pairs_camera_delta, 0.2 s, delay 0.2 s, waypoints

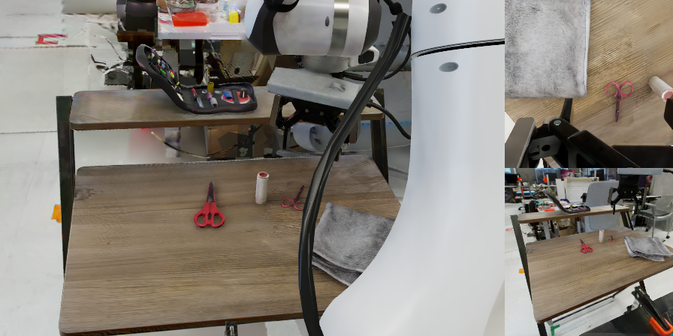R 103 -25 1075, -5 84 54, -94 -23 26, 88. Camera 704, 5 -84 -54

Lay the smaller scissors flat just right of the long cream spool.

position x=+0 y=+0 z=+0 rotation rx=+0.0 ry=-0.1 rz=+0.1 grip=-1
